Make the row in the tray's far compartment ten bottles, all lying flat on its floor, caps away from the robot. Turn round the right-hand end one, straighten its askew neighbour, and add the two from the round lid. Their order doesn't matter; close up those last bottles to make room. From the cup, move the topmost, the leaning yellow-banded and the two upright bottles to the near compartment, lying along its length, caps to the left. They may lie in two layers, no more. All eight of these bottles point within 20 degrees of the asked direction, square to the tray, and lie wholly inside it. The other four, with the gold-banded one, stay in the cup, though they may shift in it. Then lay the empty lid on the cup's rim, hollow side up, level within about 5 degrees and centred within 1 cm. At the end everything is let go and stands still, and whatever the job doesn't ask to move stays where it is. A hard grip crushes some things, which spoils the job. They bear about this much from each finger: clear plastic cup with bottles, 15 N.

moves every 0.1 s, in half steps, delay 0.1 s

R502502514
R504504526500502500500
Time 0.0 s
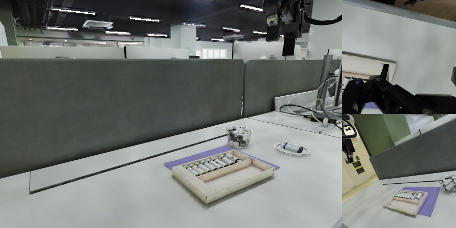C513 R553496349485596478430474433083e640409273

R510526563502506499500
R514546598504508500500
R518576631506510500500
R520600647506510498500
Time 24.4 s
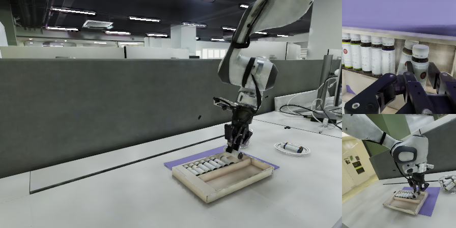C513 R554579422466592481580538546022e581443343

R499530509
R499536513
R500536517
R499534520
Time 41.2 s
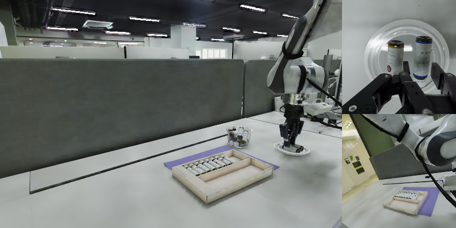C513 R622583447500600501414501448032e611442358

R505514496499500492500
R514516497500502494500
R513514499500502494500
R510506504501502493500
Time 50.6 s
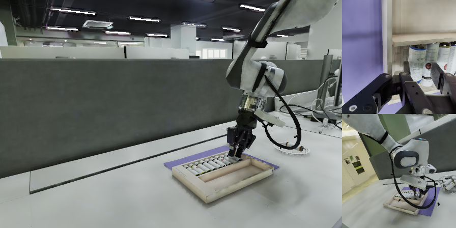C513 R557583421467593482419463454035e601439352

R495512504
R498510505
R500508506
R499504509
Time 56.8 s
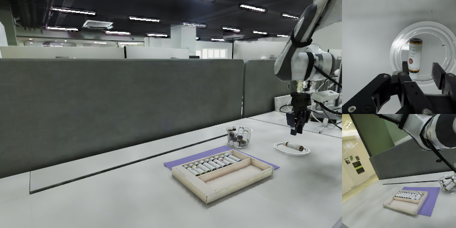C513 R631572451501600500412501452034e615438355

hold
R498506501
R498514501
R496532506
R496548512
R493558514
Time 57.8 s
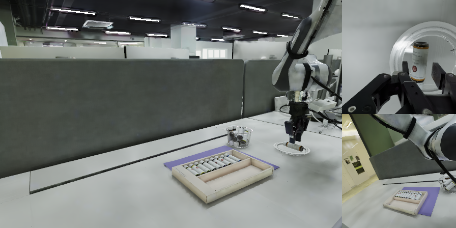C513 R631582451502600499413502452034e615445360

R490526508
R490518506
R490512506502504506500
R489508500502504506500
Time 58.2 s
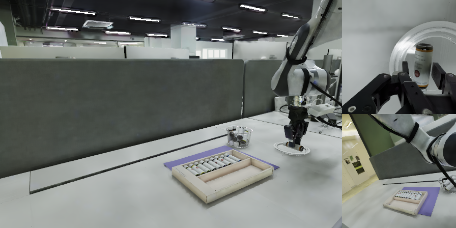C513 R632586452503600499413502451034e615448361

R491504493502504506500
R491502493
R491502493
R490502491
R490502491
R490502491
R490500491
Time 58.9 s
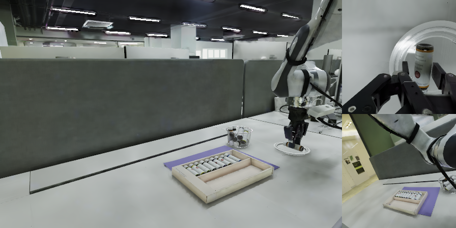C513 R632587452502600500412502452034e615448362

R491500493
R493498494
R497494497
R499494498
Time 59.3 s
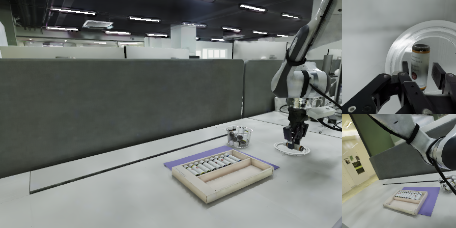C513 R630588451501600500411501454034e615448362

R499492498498496501466
R499494498498498501466
R499494496498498501470
R499496496498498501477
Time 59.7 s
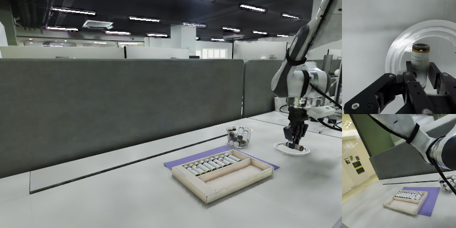C513 R630588452500600500412501453023e615448361

R499496496498500501478
R499498496498500501478
hold
hold
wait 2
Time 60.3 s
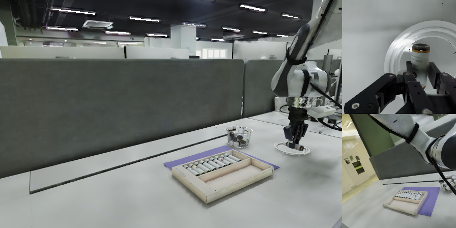C513 R630587451500600500412500453023e615447361

R502494499
R502490499
R501472497
R500456494
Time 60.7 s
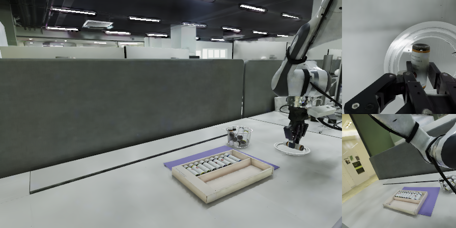C513 R630587451500600500412500453023e615447361

R479438485
R458426476
R412430458500498496490
R374440443500500494490
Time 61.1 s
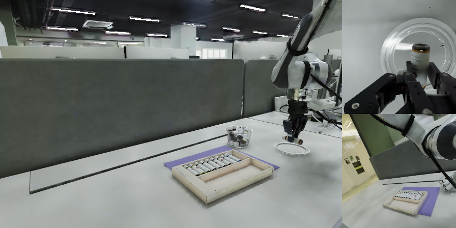C513 R626579450498600500412498452023e614441357

R344458427501500491490
R332474421500502489490
R335486422504502488490
R340494429506502489490
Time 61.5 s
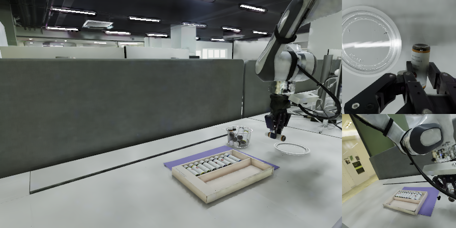C513 R601572440498600498413497451023e606434349

R347506436508502488490
R351514441509502490490
R369528453509504490490
R386538464510504492490
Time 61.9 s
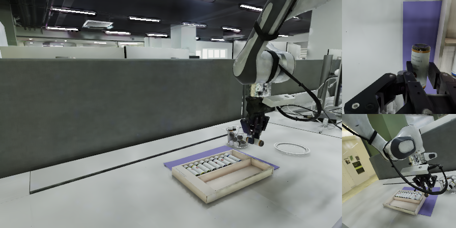C513 R575573428500600497413499450023e596431343

R426540482508504493490
R457542500509504494490
R486536514509504494490
R501528523509504494490
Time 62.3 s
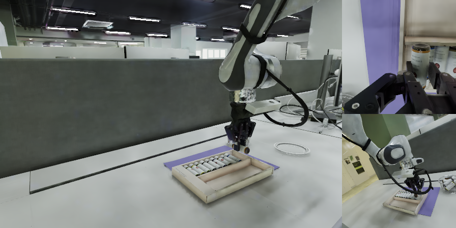C513 R562576421501600498413500450023e589432340

R502520525509502494490
R500514526509502494490
R500514526509502494490
R500514526509502494490
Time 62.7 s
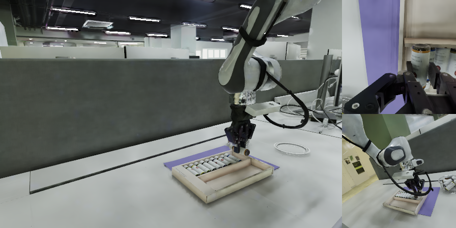C513 R562577421502600498413501450023e589433340

R499514524507502495490
R499512518506502498490
R498508512
R500502504
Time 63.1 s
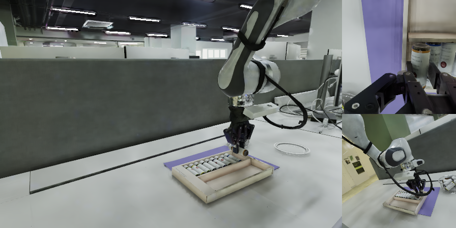C513 R562579424503600501413503451023e588435341

hold
R502496499
R501496497
R501496497
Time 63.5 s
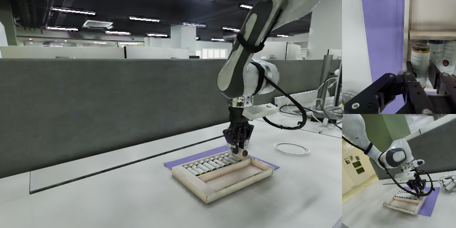C513 R562579425504600502413504451023e587435342

R500496496
R500496496
R500496496
R500496496
R500496496
R500496496
R500496496
R500496496
R500496496
R502498495
R502500495
R500500496
hold
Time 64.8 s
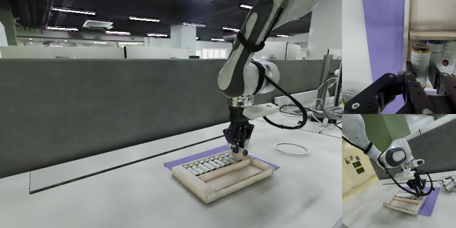C513 R562579425504600502413504451023e587435341

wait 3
R500504500
R499506503
R499512503498498501490
R498516505
R499520507
R499522507
R502520506
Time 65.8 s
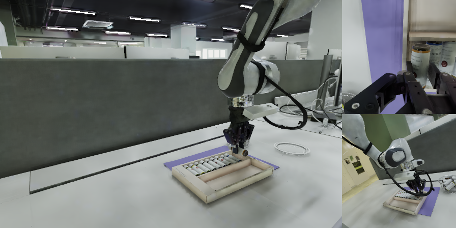C513 R562579424504600501413504451023e587435341

R501518504
R502516506
R500516506
R500516506
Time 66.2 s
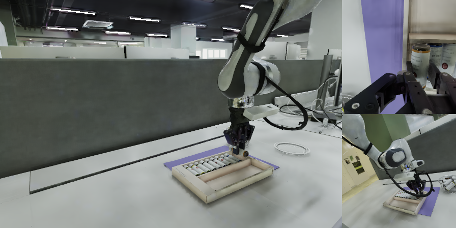C513 R562580424504600501413504451023e587435342

R499514507
R499514507
R499514509
R497510510501500502514
R496506512501500502508
R496504510501500502508
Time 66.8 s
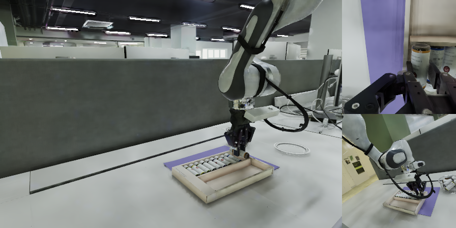C513 R563581423503600500413503451026e588436342

R497502508
hold
hold
hold
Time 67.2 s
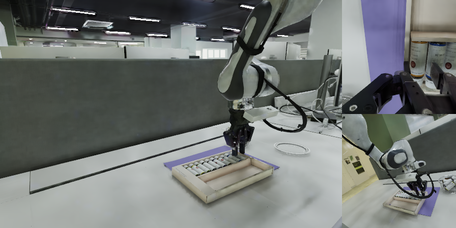C513 R562582425503600501413503451030e588437343

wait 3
R501494497
R500488496
R501470493
R503452492
R507430506498510501500
R515412516496520500500
R531408550490544497500
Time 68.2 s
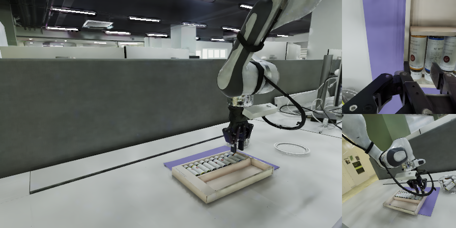C513 R561578427502600502412502452030e588435342

R542408582487564494500
R549422616484580493500
R551438639484590491500
R551460654485594489500
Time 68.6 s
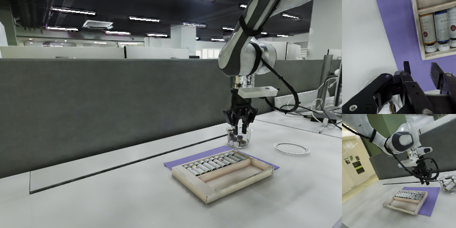C513 R567564439501600497402501479030e591435344

R550480663483594485500
R543502651484586483500
R536516638484578483500
R520520608490558485500
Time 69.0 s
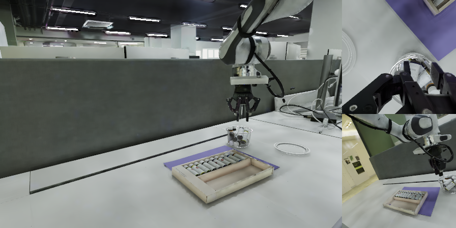C513 R577559458501599487403505524030e593449355

R500510591497540488500
R479486567503522490500
R479482532501512491500
R486486512499508492500
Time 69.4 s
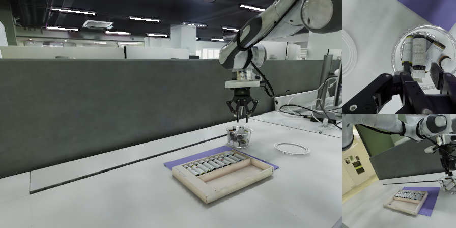C513 R580563470501599484410508542030e597467365

R494490502499506492500
R499492498497506493500
R502490495497506493500
R500492496497504493500
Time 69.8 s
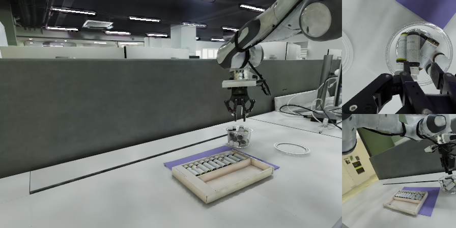C513 R578563472502599485410509544030e597470366

R500494496
hold
hold
hold
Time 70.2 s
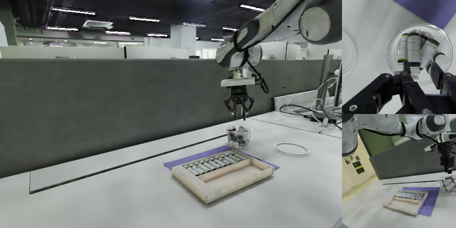C513 R578562471504599484411511545030e597471366

hold
hold
hold
hold
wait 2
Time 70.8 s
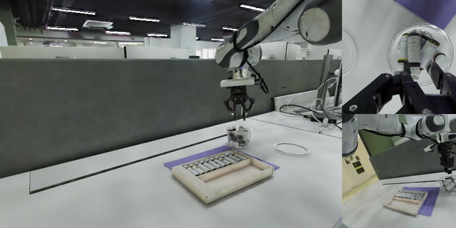C513 R578562471505599484411512545030e597472366

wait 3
R501504504503500501500
R505510507
R511520517508500499500
R516528528512500497500
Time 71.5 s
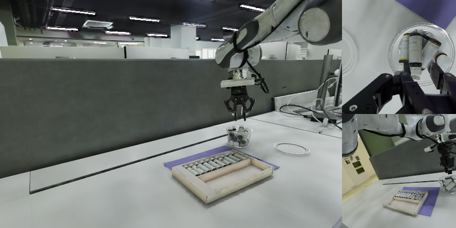C513 R579562471505598484411512545030e597472366

R515530531513500499500
R511530528510500498500
R509522516508498499500
R508514510506498500500
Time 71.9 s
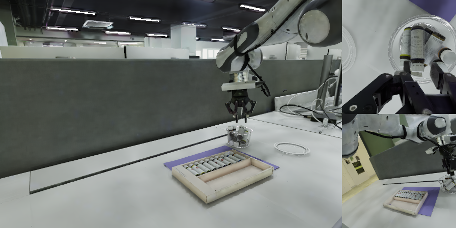C513 R581565473507599486412512545030e597472366

R506508509507498501500
R502504506507498501500
R500500506
R499496503
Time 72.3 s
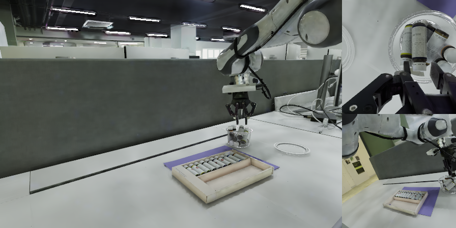C513 R582567474507599488412512546030e597473366

R499494503
R500494504
R501494502
hold
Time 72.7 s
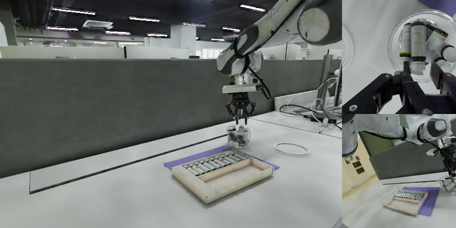C513 R581567474507599489412511546030e596471366

R500500500
R498504501
R498512501
R497516503
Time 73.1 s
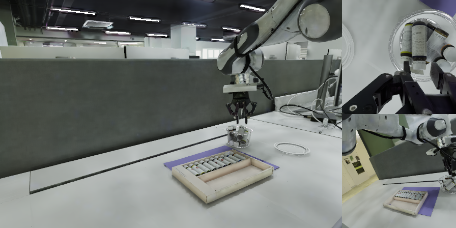C513 R582567474507599490411510545030e596470365

R498520505
R497522508
R495526509
R496530510
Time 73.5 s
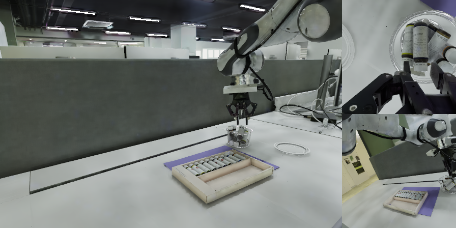C513 R582568473507599490411511545030e596470365

R494530511
R494526511
R494522507
R494518502
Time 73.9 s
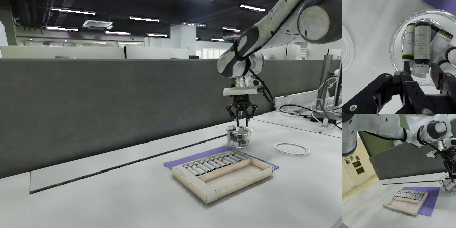C513 R582570473507599490411511545030e596471365

R494516502
R494516500
R496512500
R496510500
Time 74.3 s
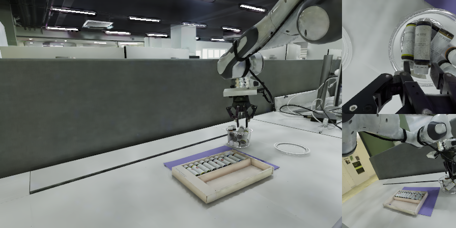C513 R582571474507599490411511545030e595471365

R496510501
R496508501
R496508501
R496508501
R496508501
R496506501
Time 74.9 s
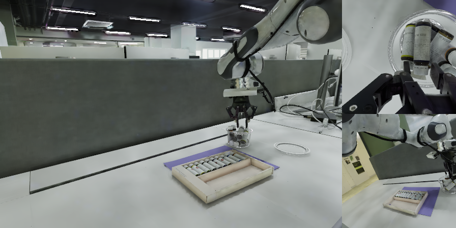C513 R582571473507599490411511545030e595471365

R499506503498500501470
R499504503498500501470
R501504504498500501474
R503504503497500499481
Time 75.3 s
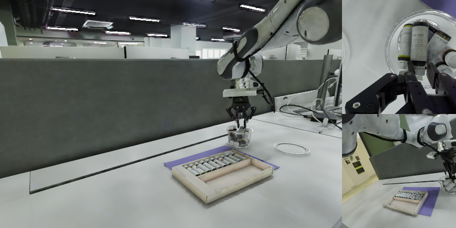C513 R582571473506599490411510545020e595471365

R503504501499500498481
R503504501499500498481
R503502501
hold
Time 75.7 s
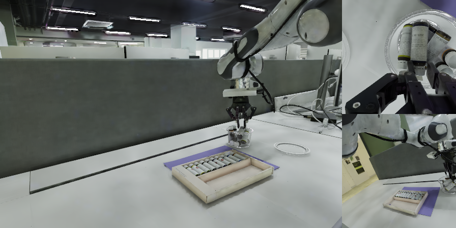C513 R582571473506599489411510545020e596472366

hold
hold
R502500499
R502496499
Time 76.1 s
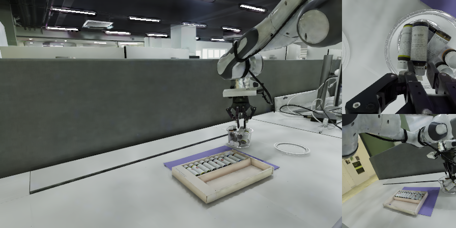C513 R582571474506599489411510545020e596472366

R500486496
R499476492
R496456491
R493438488
R489410483499496498490
R488386475499492498490
R486386443498462494490
R484396412494436491490
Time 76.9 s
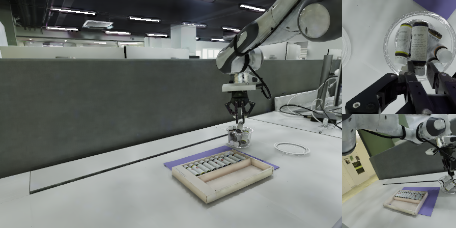C513 R580564474506599491410509542020e595468364

R476428361489400489490
R469456327487372488490
R465484301480354489490
R467502283474346489490
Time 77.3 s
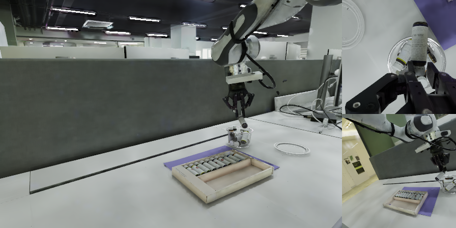C513 R575556463516598492401516494020e590453356

R471514277467344487490
R474518280465344488490
R477520287460344490490
R476522296455344490490
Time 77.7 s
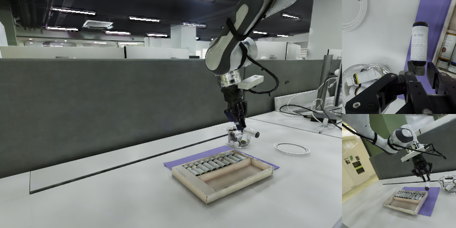C513 R568562436531595492436514425020e586439344

R479530308451348490490
R479536319448350489490
R484542347451366490490
R489544371455382490490
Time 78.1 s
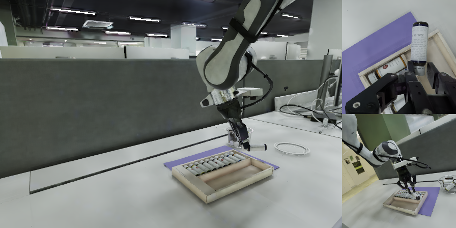C513 R563570410542590494506491401020e584433337

R497532413467414494490
R502520445477438496490
R504506473489464500490
R506498487496478501490
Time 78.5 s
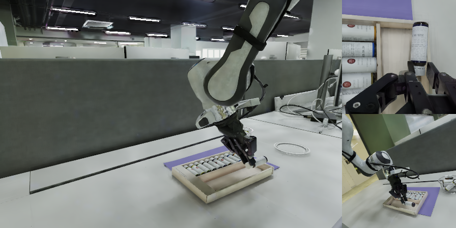C513 R561577396549587496544472415020e582433335

R503494492499488503490
R503492492501490502490
R503492492501492502490
R503492492503494503490
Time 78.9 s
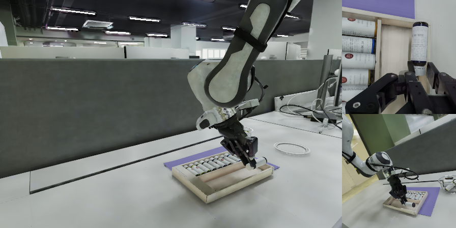C513 R562577396549587497549470418020e582433335

R503490492
R503488490
R501486493
R500486496
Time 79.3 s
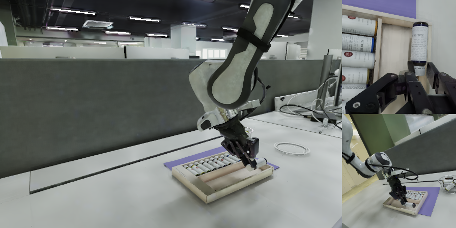C513 R562578396548588499551471419020e582432334

R499492498
hold
hold
R501504502
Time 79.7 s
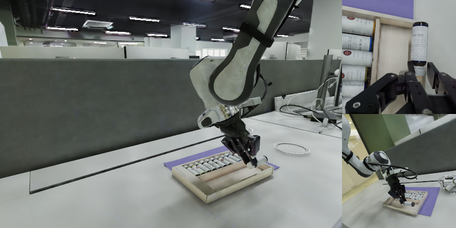C513 R562576395548588499552471419020e583431333

R501504502
R499504503
R499504503
R499504503
R499504503
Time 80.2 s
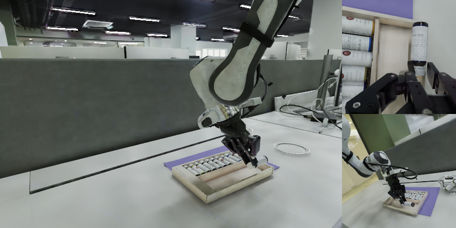C513 R562576395548588499551471419020e583431333

R500504504
R500504504
R500504504
R499504503
R499504503
hold
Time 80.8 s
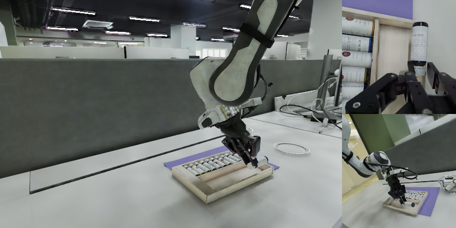C513 R562576395548588499551471419020e583431333

hold
hold
hold
hold
